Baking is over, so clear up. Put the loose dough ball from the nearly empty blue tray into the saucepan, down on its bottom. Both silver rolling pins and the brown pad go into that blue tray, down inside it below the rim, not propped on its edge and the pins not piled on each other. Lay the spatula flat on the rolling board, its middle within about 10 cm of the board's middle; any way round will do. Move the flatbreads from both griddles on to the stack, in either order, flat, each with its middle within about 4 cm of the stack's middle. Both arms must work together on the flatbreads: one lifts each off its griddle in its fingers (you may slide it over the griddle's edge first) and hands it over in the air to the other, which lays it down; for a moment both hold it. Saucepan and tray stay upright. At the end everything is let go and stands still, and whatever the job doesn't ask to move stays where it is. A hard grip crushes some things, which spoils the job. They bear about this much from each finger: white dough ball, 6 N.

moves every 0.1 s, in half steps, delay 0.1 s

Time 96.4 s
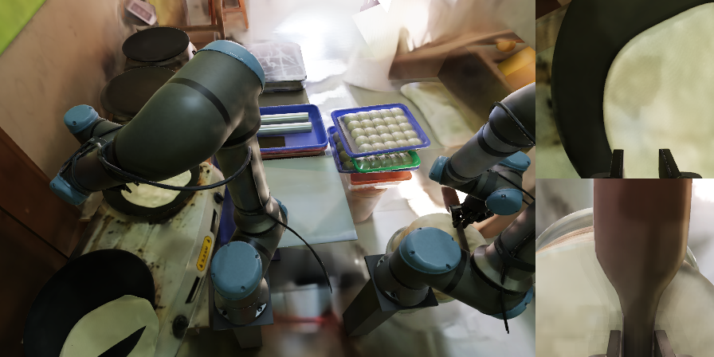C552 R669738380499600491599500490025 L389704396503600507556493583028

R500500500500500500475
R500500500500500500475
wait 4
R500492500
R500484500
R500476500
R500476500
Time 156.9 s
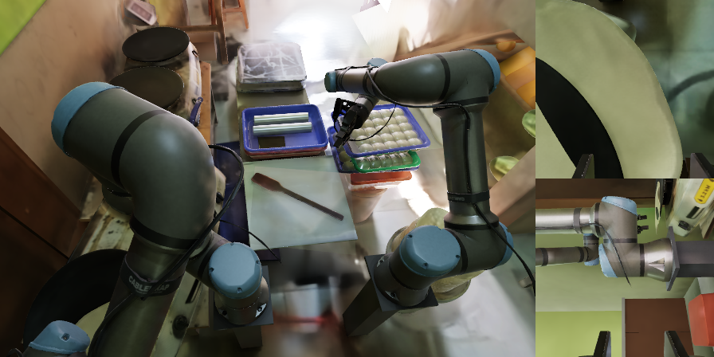C552 R560686431444500417500600500040 L401715259503598520511519402070

L506522499
L509524497
L507530497
L504526499
L501522506
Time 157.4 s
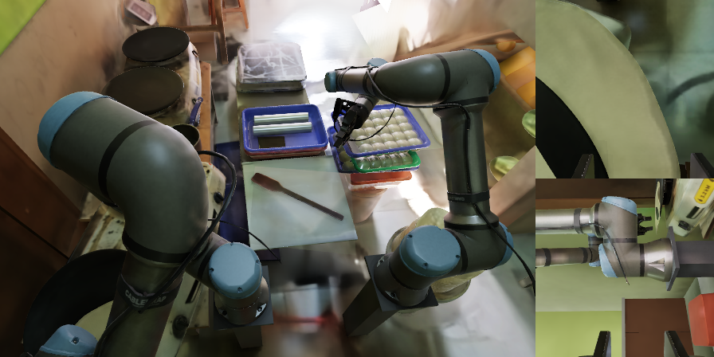C552 R560686431444500417500600500040 L402720258503598520511519402070

L502518511
L500510522
L499502528
L498498524
L498498522
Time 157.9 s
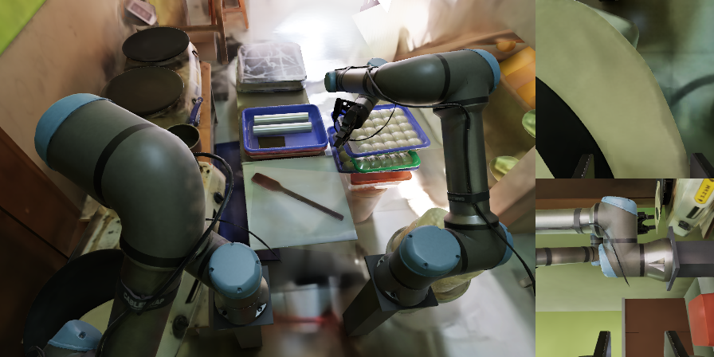C552 R560686431444500417500600500040 L402722262503598520511519402070

L497498526
L498498522
L498498522
L497498526
L498498524
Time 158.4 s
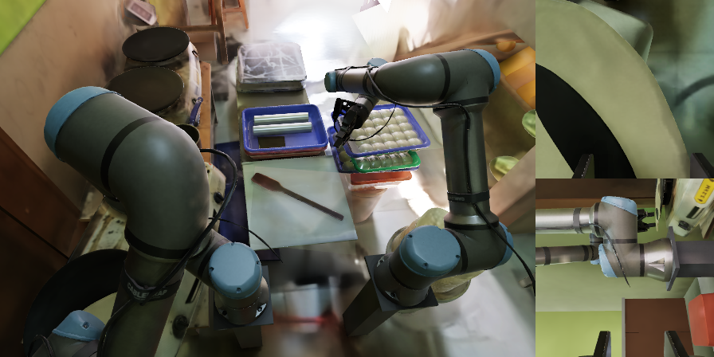C552 R560686431444500417500600500040 L401722267503598520511519402070

L498498524
L497498526
L498498524
L498498522
L497500526
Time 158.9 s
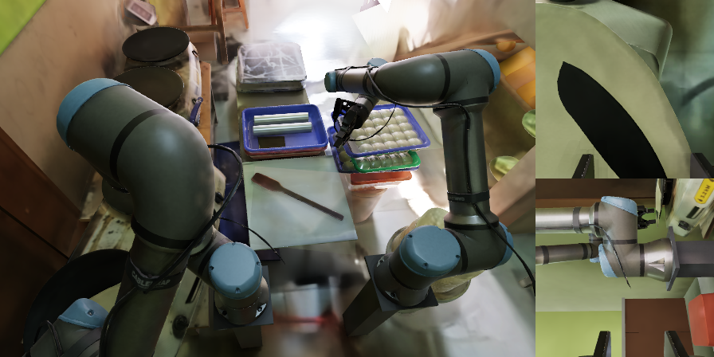C552 R560686431444500417500600500040 L401721272503598520511519402070

L498500522
L498500524
L499498526
L498498524
L498500522
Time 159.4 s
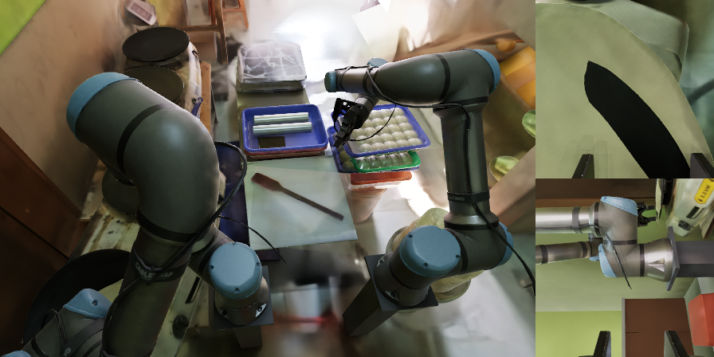C552 R560686431444500417500600500040 L400721277503598520511519402070

L497500526
L500500524
L500500524
L499500526
L498500524
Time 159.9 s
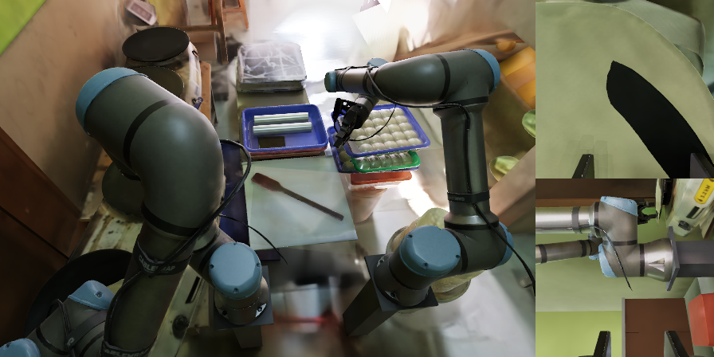C552 R560686431444500417500600500040 L400721281503598520511519402070

L498500524
L497500526
L498500524
L500500524
L499500526
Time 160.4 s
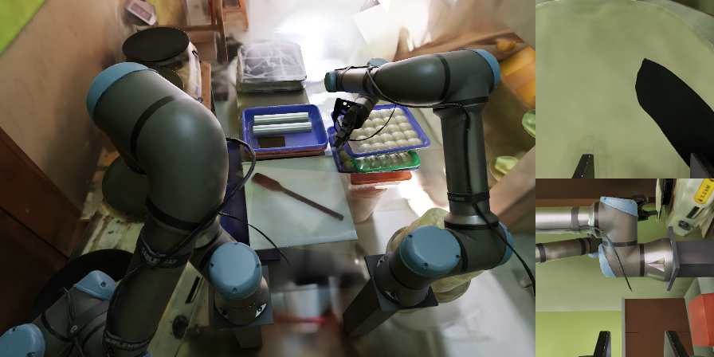C552 R560686431444500417500600500040 L399721287503598520511519402070

L500500524
L498500524
L497500526
L498500524
L500500524
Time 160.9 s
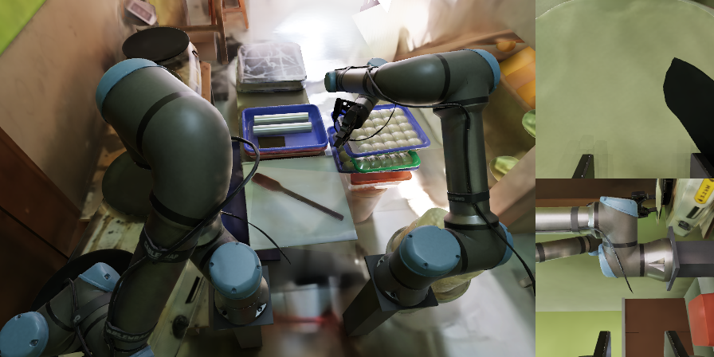C552 R560686431444500417500600500040 L398721292503598520511519402070

L499500526
L500500524
L498500522
L499500526
L500500524
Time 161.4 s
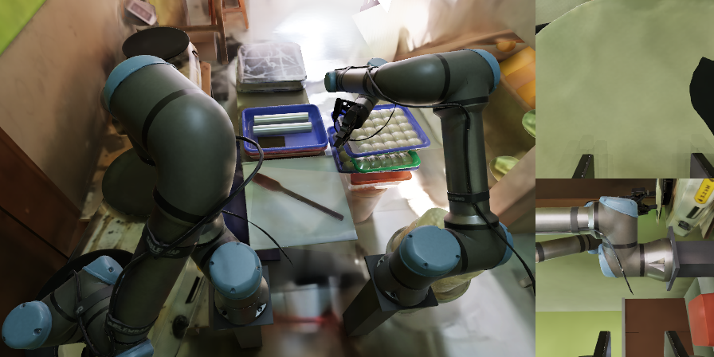C552 R560686431444500417500600500040 L398721297503598520511519402070

L500500522
L498500520
L498500524
L498500522
L500498520
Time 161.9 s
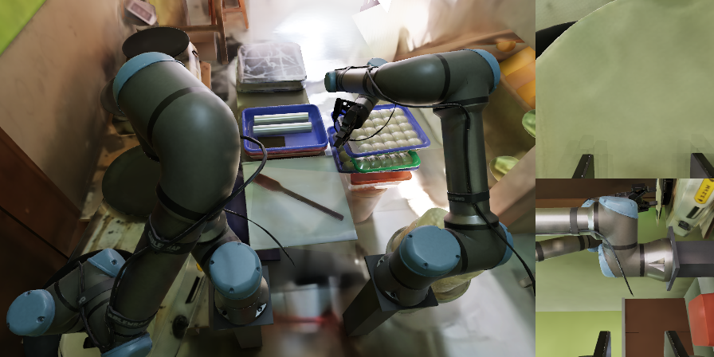C552 R560686431444500417500600500040 L397720301503598520511519402070

L500498520
L501500516
L500488510498504498500
L501476504498508498500
L502478500498508498500
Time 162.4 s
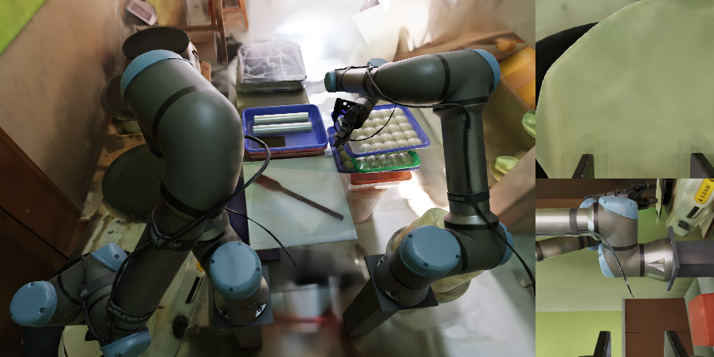C552 R560686431444500417500600500040 L397718305504598519509519402070

L504480503497518495500
L505478507495528491500
L503478507497526491500
L502490502499512496500
hold
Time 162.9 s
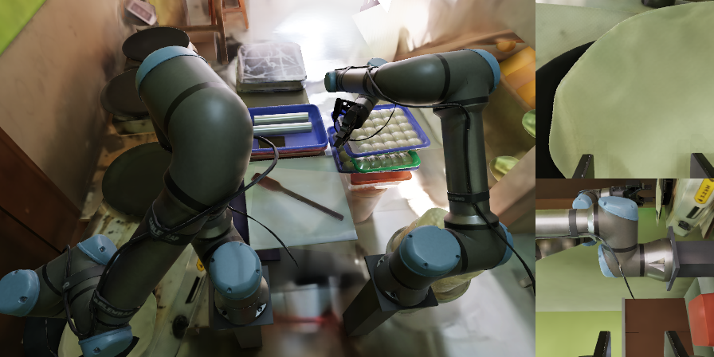C552 R560686431444500417500600500040 L398714306511598517496517402070

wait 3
L500500500500498500500
L500500498500490500500
L499498494498482498500
L498496487497472495500
L495492485495464493500
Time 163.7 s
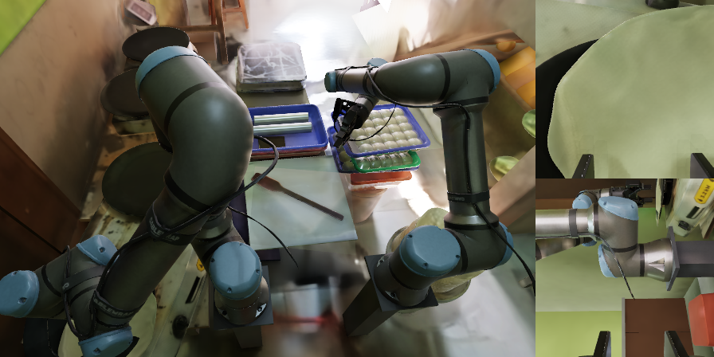C552 R560686431444500417500600500040 L398714305511598516505516401070

L495492481495456493500
L494490479495448493500
L494490477495444491500
L492488474494440491500
L492490474494438491500
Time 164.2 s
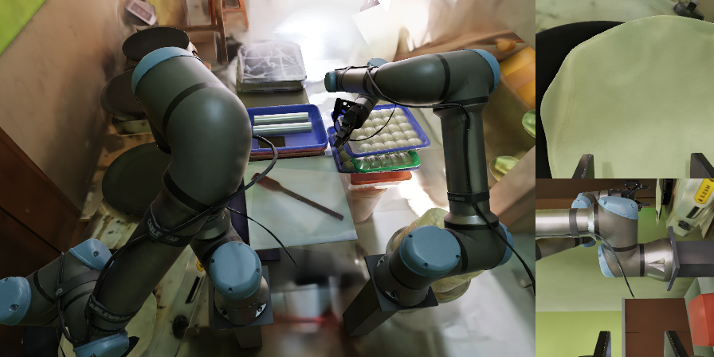C552 R560686431444500417500600500040 L397712301511598517540511409070

L495490473494436491500
L493488472494434491500
L495488473494436491500
L495488473495438491500
L494490475495442491500
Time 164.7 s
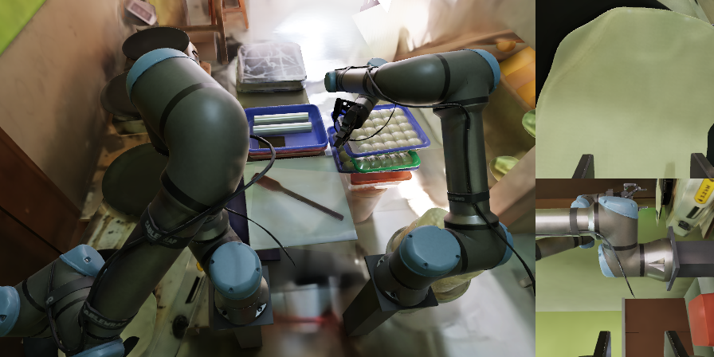C552 R560686431444500417500600500040 L395710295509598517580503440070

L494490477495444491500
L496492479495450493500
L498492479497456493500
L499492484497466495500
L498494487499474496500
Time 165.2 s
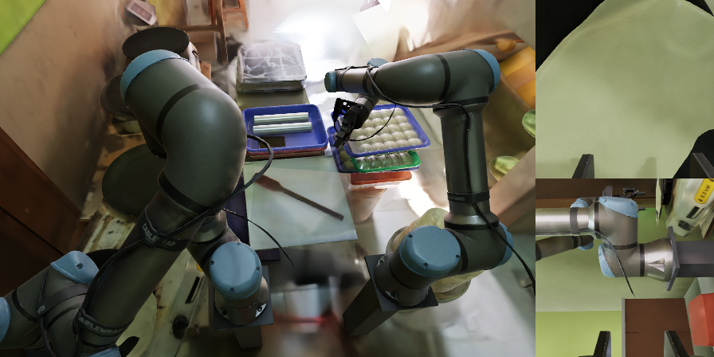C552 R560686431444500417500600500040 L394708290508598517597495478070

L499496494498484498500
L499498496500492500500
hold
hold
hold
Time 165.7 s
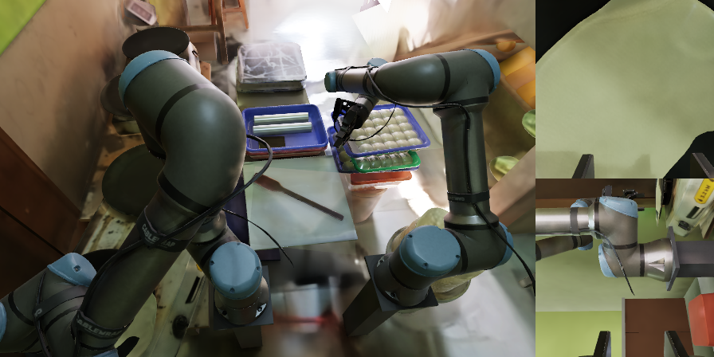C552 R560686431444500417500600500040 L394707289508598517599495485070

hold
L500500498500498500500
L501500496498492498500
L499500492499482496500
L500500488497472495500
L499500484497464493500
L499500482497456493500
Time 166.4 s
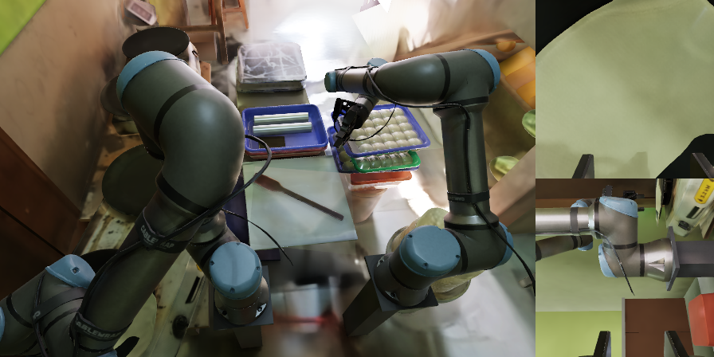C552 R560686431444500417500600500040 L394707287508598517600492500070

L498500477497450491500
L498500475495444491500
L497500473496440489500
L499502473496438489500
L499502471496436489500
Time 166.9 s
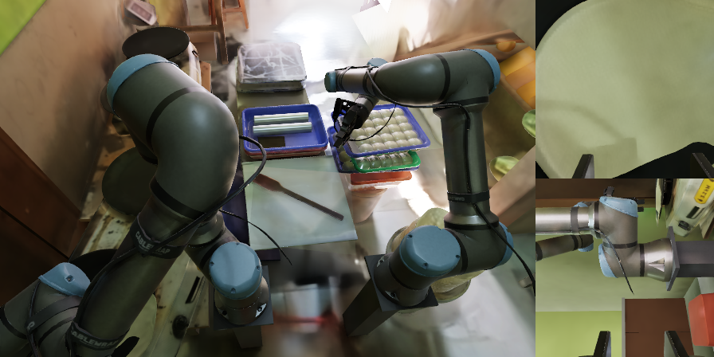C552 R560686431444500417500600500040 L394708282507598518591486539070

L501502472494436489500
L499500469494436489500
L501500472494438489500
L501500472496440489500
L501502474496446489500
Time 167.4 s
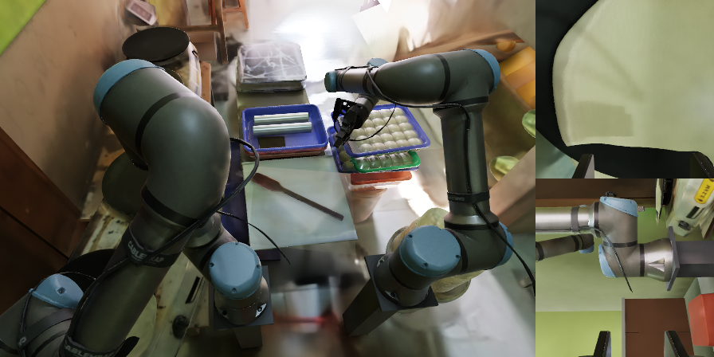C552 R560686431444500417500600500040 L394708276507598517556482581070

L500502476495452491500
L502502480495458491500
L501500482497464493500
L500500486499474496500
L501500492498484498500
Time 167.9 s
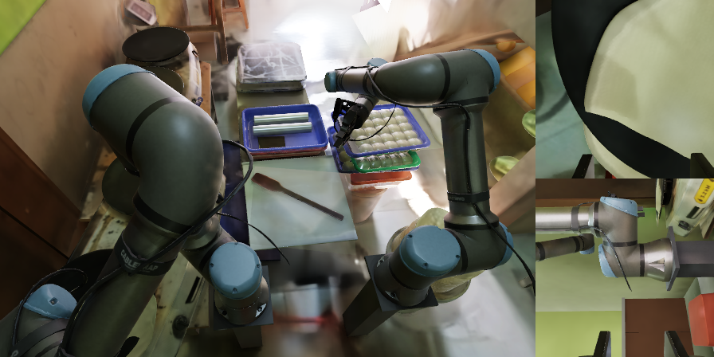C552 R560686431444500417500600500040 L394708271507598517526482595070

L500500498498494500500
hold
hold
hold
hold
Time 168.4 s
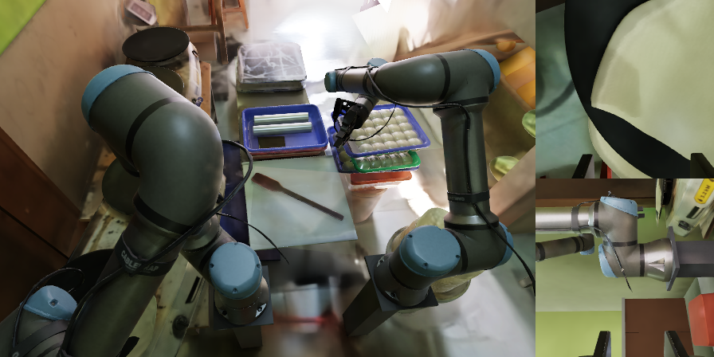C552 R560686431444500417500600500040 L394708271507598516523483596070

L496510499
L492520497
L491528496
L490528498
L490528498
L490530498
